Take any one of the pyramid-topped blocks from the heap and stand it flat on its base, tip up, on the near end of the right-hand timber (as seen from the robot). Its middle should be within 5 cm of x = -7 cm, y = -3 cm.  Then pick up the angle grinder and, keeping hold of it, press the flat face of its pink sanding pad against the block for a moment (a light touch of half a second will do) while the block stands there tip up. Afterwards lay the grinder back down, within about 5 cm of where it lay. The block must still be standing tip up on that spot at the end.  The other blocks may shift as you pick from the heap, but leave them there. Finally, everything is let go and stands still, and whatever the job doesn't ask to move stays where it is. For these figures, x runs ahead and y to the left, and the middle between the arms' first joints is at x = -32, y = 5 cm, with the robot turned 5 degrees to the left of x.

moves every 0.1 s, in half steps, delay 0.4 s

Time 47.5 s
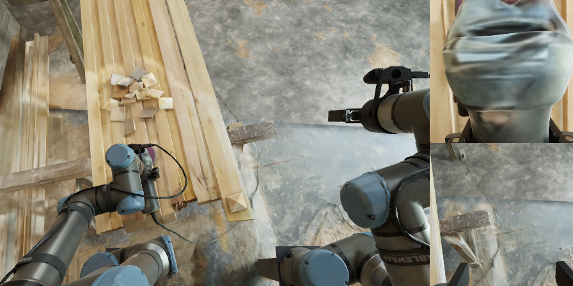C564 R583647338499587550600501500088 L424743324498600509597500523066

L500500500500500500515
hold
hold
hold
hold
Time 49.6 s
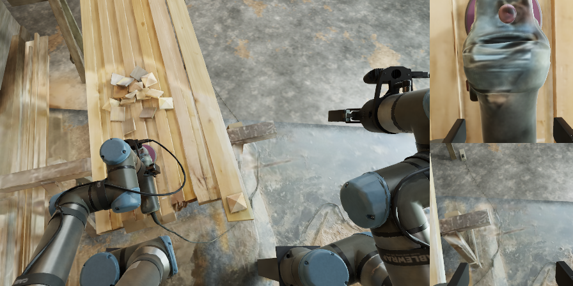C564 R583647338499587550600501500088 L424734324498600509597500523087

L500466500
L500470500
L499482502
L500494500
hold
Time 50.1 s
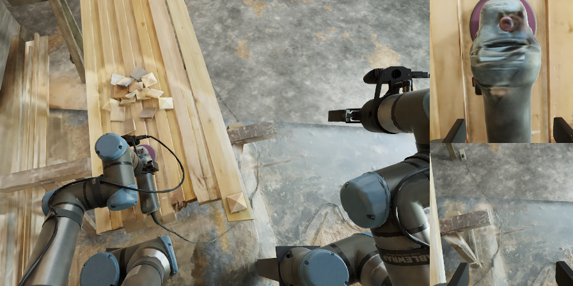C564 R583647338499587550600501500088 L424726324498600509597500523087

hold
hold
hold
hold
hold
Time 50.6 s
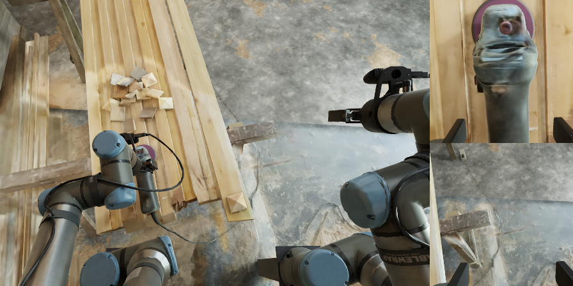C564 R583647338499587550600501500088 L424723324498600509597500523087

hold
hold
hold
hold
hold
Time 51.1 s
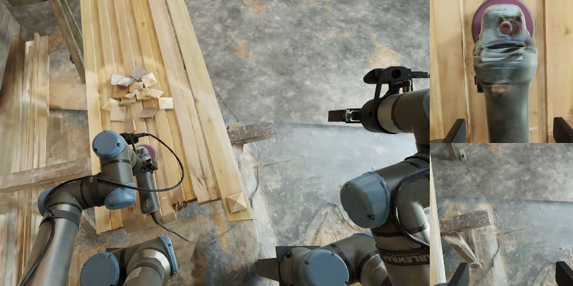C564 R583647338499587550600501500088 L424723324498600509597500523087

hold
hold
hold
hold
hold
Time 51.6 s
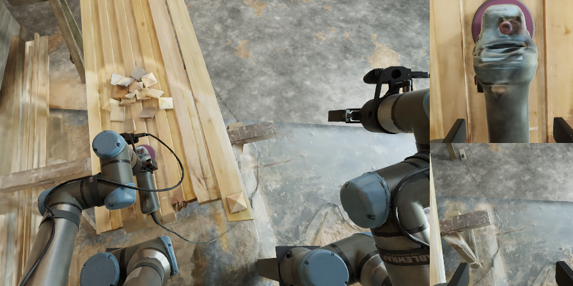C564 R583647338499587550600501500088 L424723324498600509597500523087

done
